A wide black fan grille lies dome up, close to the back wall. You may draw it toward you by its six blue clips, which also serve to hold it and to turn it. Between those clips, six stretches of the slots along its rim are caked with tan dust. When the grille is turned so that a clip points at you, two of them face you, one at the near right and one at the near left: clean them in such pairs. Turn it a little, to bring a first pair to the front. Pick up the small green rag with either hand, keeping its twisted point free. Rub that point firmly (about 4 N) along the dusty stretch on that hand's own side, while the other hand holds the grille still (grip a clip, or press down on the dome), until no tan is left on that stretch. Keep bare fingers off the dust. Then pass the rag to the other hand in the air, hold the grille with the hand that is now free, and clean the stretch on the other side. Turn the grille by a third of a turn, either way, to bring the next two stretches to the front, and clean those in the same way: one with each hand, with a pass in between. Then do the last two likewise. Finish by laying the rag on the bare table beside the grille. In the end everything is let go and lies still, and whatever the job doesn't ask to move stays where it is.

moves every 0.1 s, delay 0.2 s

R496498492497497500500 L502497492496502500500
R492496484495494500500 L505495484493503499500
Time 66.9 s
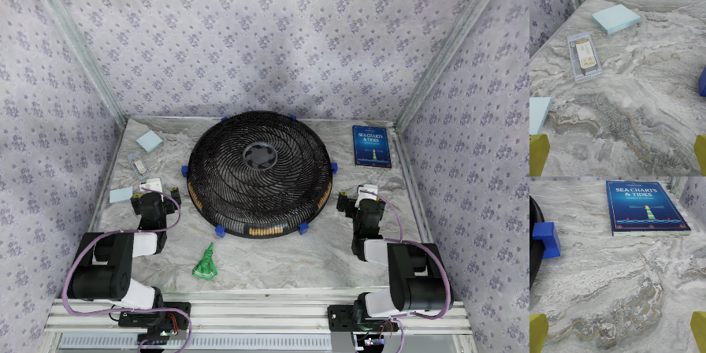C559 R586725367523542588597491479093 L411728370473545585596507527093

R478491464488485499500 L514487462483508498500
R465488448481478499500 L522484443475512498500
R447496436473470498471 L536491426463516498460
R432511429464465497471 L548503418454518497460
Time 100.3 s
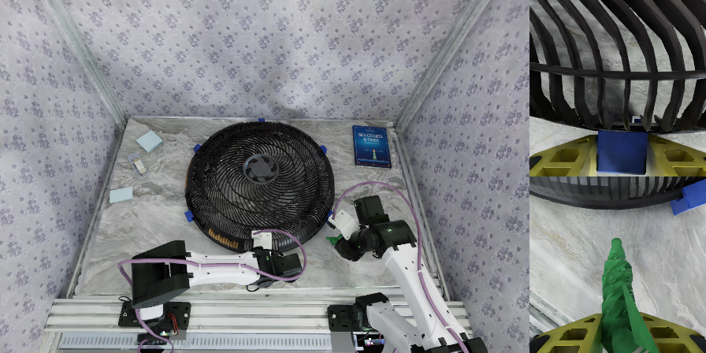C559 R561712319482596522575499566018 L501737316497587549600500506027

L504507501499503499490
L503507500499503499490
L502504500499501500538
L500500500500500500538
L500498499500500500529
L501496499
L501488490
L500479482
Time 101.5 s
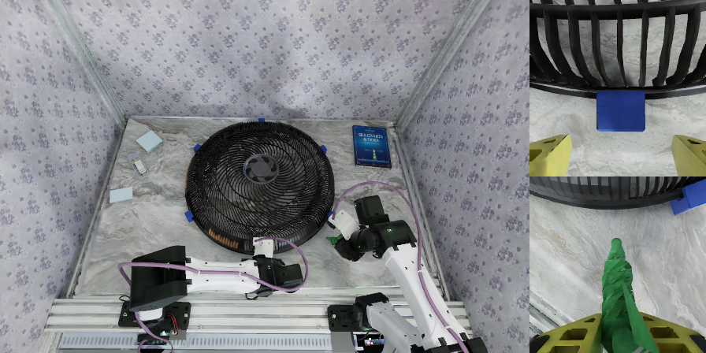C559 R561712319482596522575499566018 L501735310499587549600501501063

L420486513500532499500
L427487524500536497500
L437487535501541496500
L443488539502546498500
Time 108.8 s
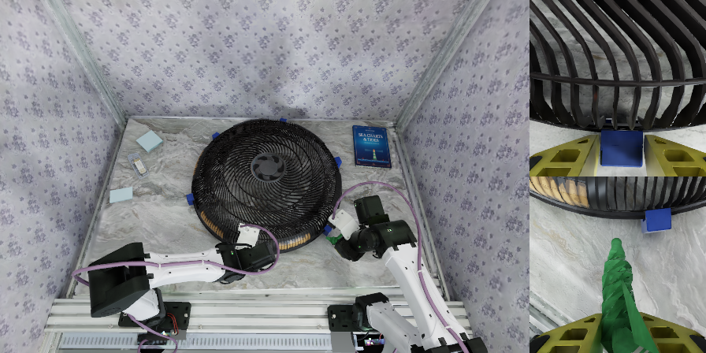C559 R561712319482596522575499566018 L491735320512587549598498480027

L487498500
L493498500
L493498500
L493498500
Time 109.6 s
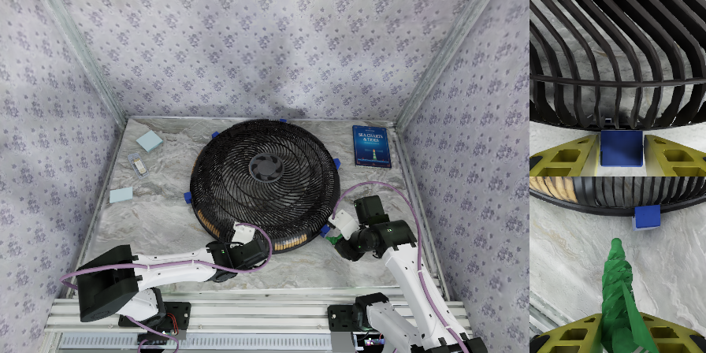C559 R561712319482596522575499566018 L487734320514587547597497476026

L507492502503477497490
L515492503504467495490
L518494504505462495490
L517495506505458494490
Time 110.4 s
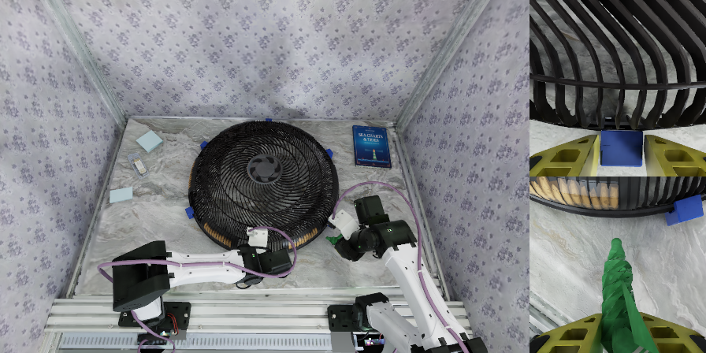C559 R561712319482596522575499566018 L499734316505588546600495499027

L495499508507493501490
L499506504506506505490
L499505504506507505490
L497505505506505505490
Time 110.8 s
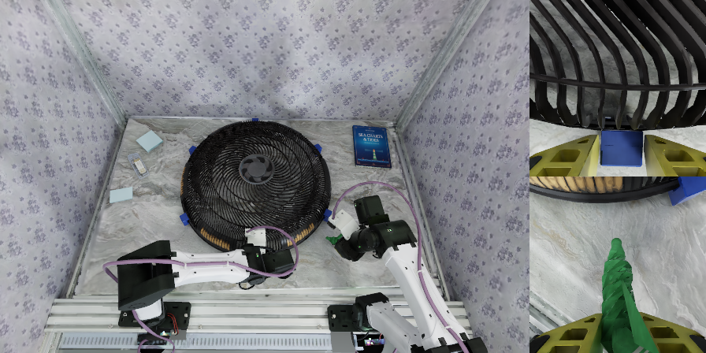C559 R561712319482596522575499566018 L499735316502589546600494507027

L497504505505504505490
L497504505505504505490
L497504505505504505490
L497503505505503505490
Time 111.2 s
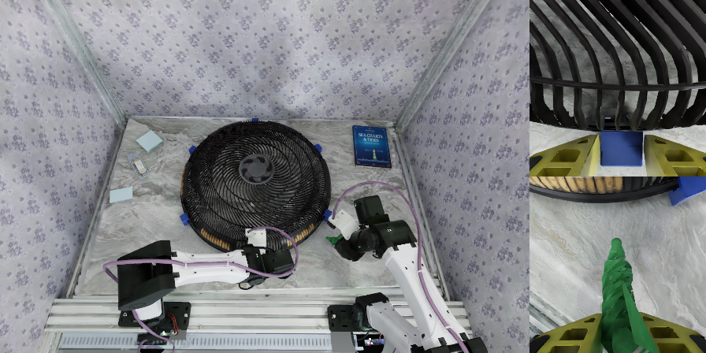C559 R561712319482596522575499566018 L499735316502588547600494505027

L497503505505503504490
L497503505505503504490
L492501502503502503538
L487499499501502502538
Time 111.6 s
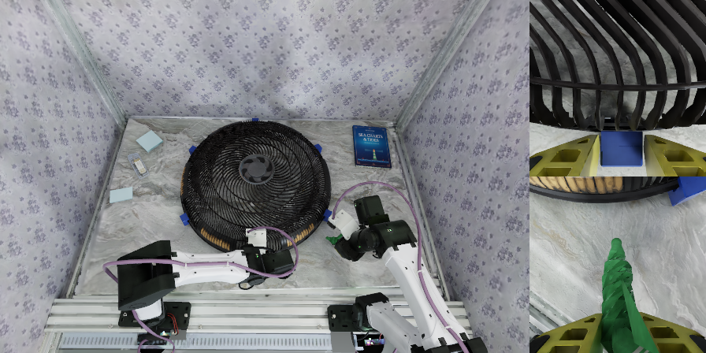C559 R561712319482596522575499566018 L499735316502588547600495504026

L488497498501501501530
L493492498
L497483490
L496479481
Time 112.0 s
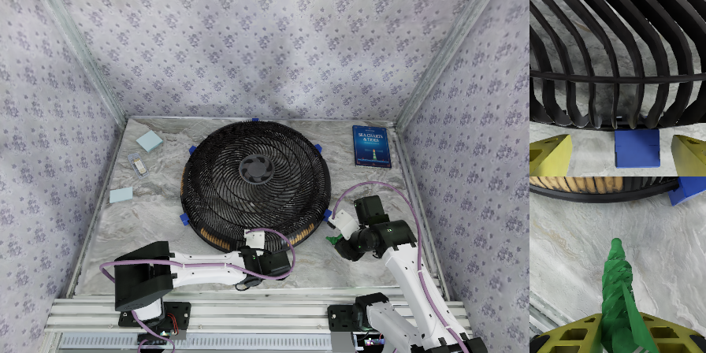C559 R561712319482596522575499566018 L497735315503588547600496501063

L484476476501503501500
L470475477501506502500
L442481488501514502500
L420491496501521505500
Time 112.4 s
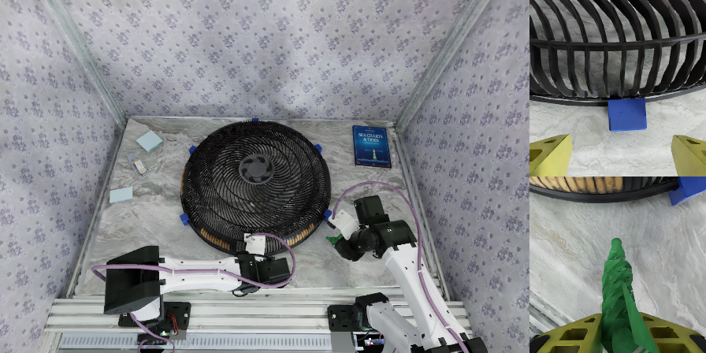C559 R561712319482596522575499566018 L496729309509588547600492495063

L410498507501529506500
L415497517502533505500
L422498526502539506500
L429500529501545507500
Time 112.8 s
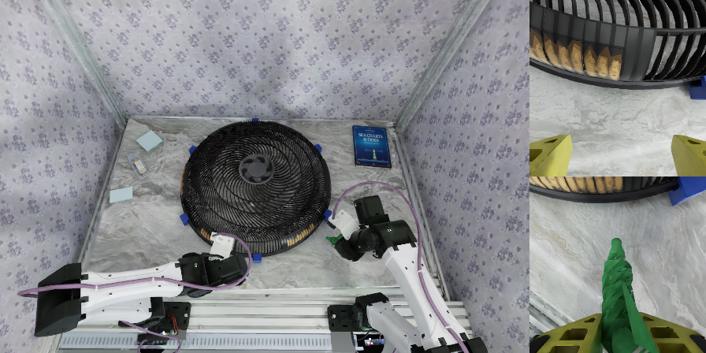C559 R561712319482596522575499566018 L467726312517586547597493478063

L438503536499551508500
L441506541497557507500
L449502552498560502500
L456492567502561496500
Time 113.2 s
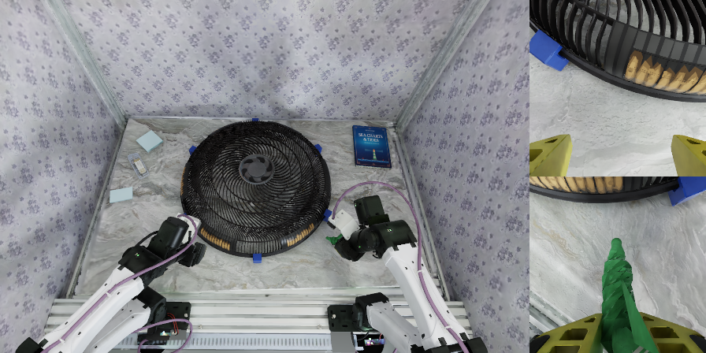C559 R561712319482596522575499566018 L445726323519587545592500462063

L471487569507555492500
L485491560510547491500
L508502536509534492500
L527507518508522493500
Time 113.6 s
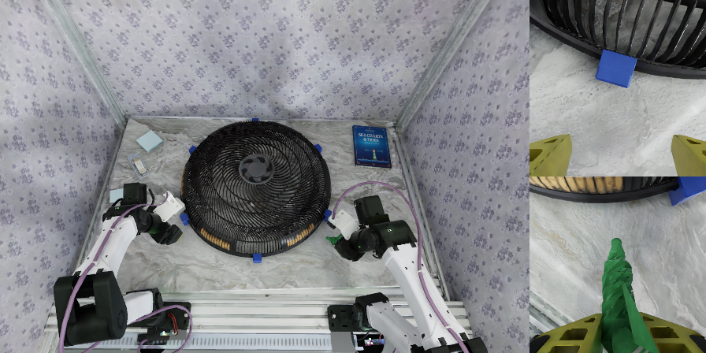C559 R561712319482596522575499566018 L427729340530592526571497430063

L528509512505512493500
L524512510503506494500
L517510505500502494500
L513505502499500494500
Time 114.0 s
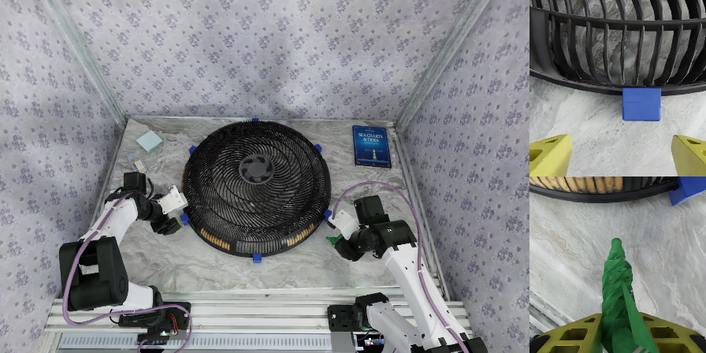C559 R561712319482596522575499566018 L430732348537589525553502415063

L510502501498499494500
L510502499498499494500
L510502498497499494500
L510502497497499494500
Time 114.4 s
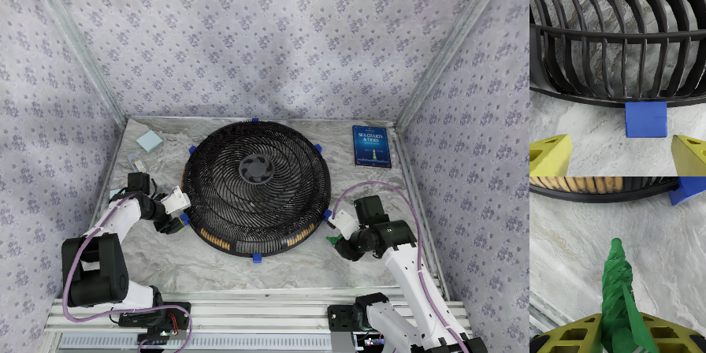C559 R561712319482596522575499566018 L431733349537589526551504414063

L509502496497499494500
L507502497497499496500
L504501498498499497500
L502500499
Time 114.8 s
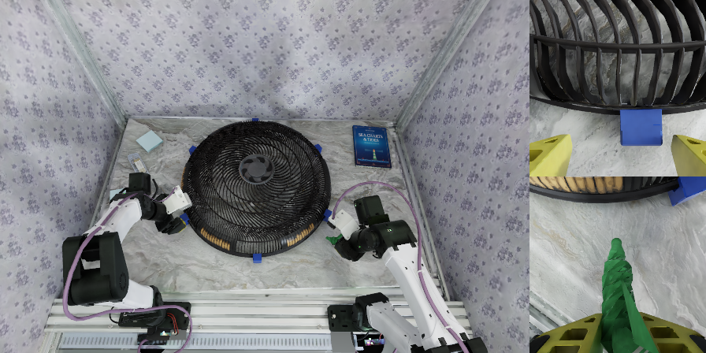C559 R561712319482596522575499566018 L433734349540588525551501414063

hold
hold
hold
hold
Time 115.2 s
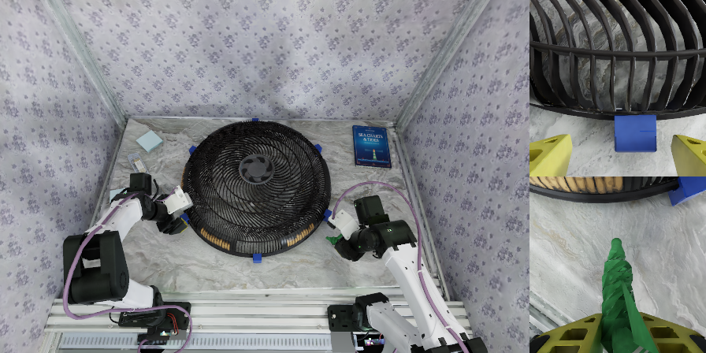C559 R561712319482596522575499566018 L434734348542587524552499415063

L501503497
L503507495
L505510493
L506510494
L503505500502500501460
L501501504503500501460
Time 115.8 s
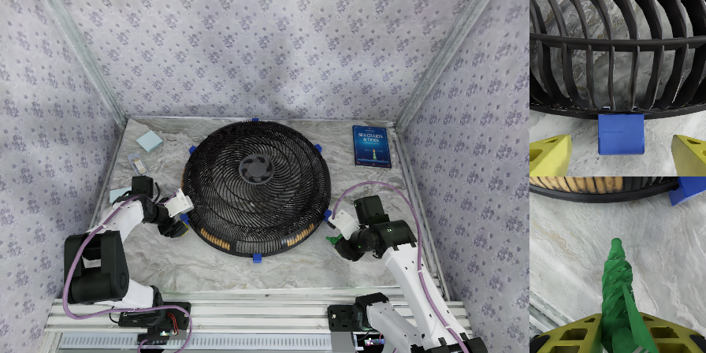C559 R561712319482596522575499566018 L435737345543588521552495415063

L499498506504500502460
L500499502502500501473
L500499501502500501474
L500499501502500501474
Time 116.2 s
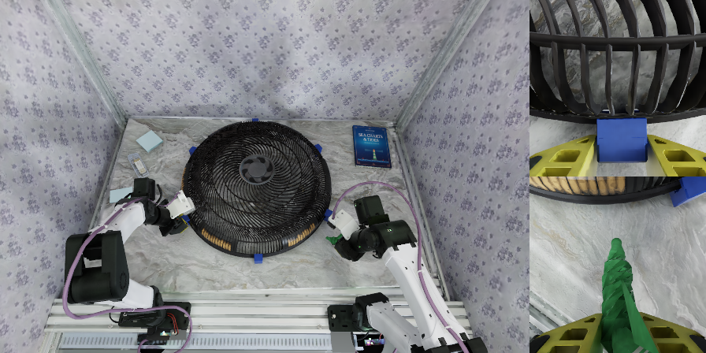C559 R561712319482596522575499566018 L435738346543587523552497415027

R497502504498499499490 L498502498500500502490
R495503509497498497490 L497505494498500503490
R490505519495496495490 L496508490496500504490
R485506527494495493490 L494511487494499505490
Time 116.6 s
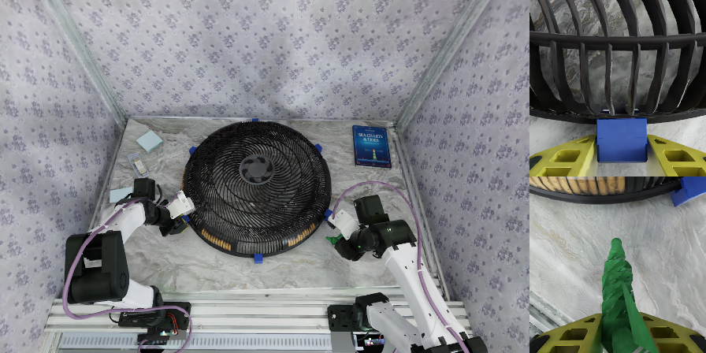C559 R560712319482596521575499566018 L436738346543587523552497415027

R483506529496496494490 L495511487494500505490
R484503528500499496490 L495511487494500505490
R485500524503501498490 L495510487494500505490
R485498523504501499490 L496510487494501504490
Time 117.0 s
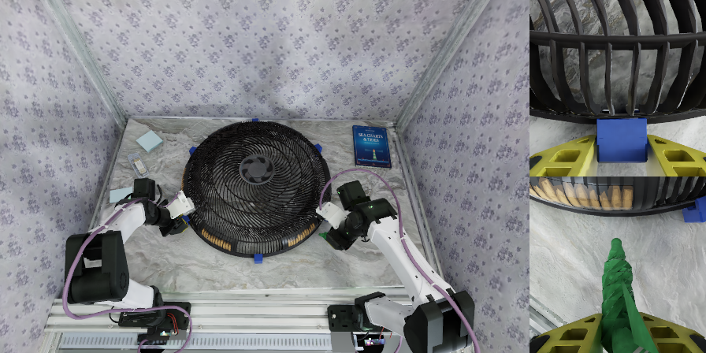C559 R555715326487599510570502572018 L435738346543587523552497415027

R486497522506501501490 L497510486494502504490
R487496522508501503490 L498510485494503504490
R488495521509501505490 L497511485494503504490
R485493523510501506490 L498511485494502504490
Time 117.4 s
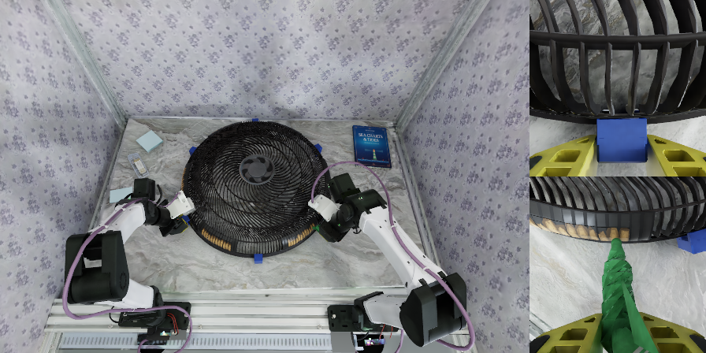C559 R551714331487598511569501572018 L435738346543587523552497415027

R481493519510502507490 L498510485494502504490
R476493514509503508490 L498510485494502504490
R469493508508505509490 L498510485494502504490
R462493502507506511490 L498510485494502504490
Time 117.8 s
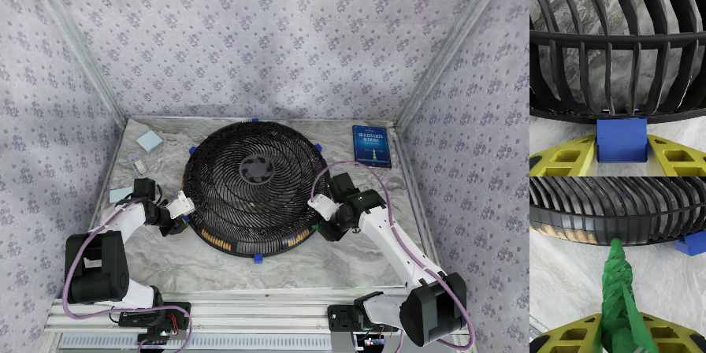C559 R551714331488598512571500570018 L435738346543587523552497415027

R455493498507508512490 L498510485494502504490
R452494495507509513490 L498510485494502504490
R452496495506511514490 L498510485494502504490
R452497496506513514490 L498510485494502504490
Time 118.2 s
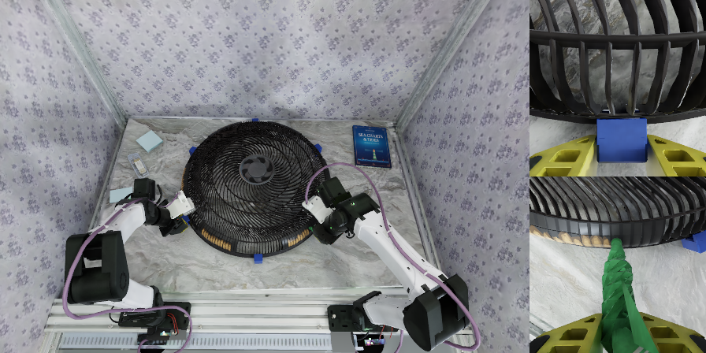C559 R546713328490598515575497566018 L435738346543587523552497415027

R454497499506515514490 L498510485494502504490
R453497500507515513490 L498510485494502504490
R451497500507514514490 L498510485494502504490
R453497503507516513490 L498510485494502503490
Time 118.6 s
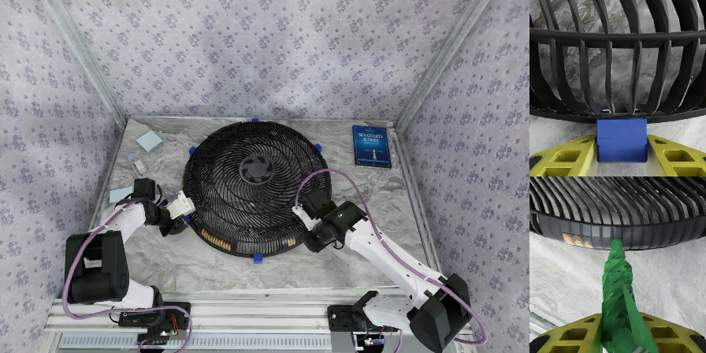C559 R536712321490598516582499557018 L435738346542588523552497415027

R455498505507517511490 L498510485494502503490
R460499503504517508490 L498510485494502503490
R464500504504516507490 L498510485494502503490
R467501504503515506490 L498510485494502504490
